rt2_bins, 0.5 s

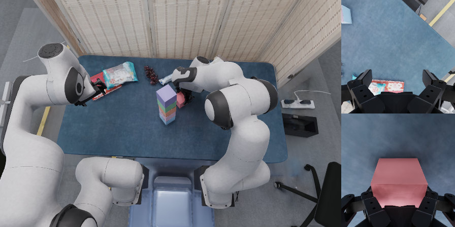R 474 -47 49, -22 28 -94, -79 -61 0, 66. L 311 360 365, 1 0 -100, -61 79 0, 85. Camera -39 12 1123, 36 0 -93, 3 -100 0

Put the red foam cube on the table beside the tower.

0 128 128 128 128 129 128 0 128 128 128 128 128 128 0
